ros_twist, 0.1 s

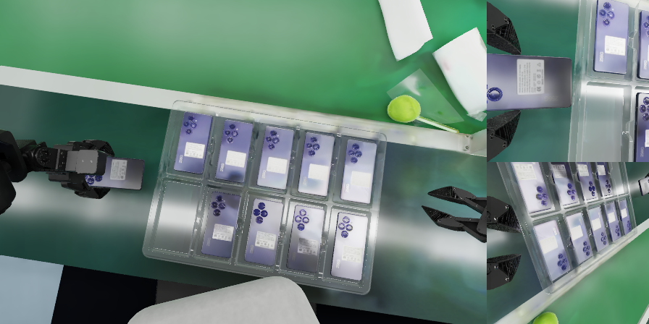R 294 -427 135, 31 63 -71, 90 -44 -1, 29. L 330 319 63, 2 -34 -94, -100 3 -3, 76. Camera 216 -13 1011, 16 1 -99, 6 -100 0

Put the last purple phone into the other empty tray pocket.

right_twist: {linear: {x: 0.000, y: 0.000, z: 0.000}, angular: {x: 0.00, y: 0.00, z: 0.00}}
right_gripper: {position: 0.030}
left_twist: {linear: {x: -0.049, y: -0.271, z: 0.012}, angular: {x: 0.02, y: -0.07, z: -1.88}}
left_gripper: {position: 0.060}
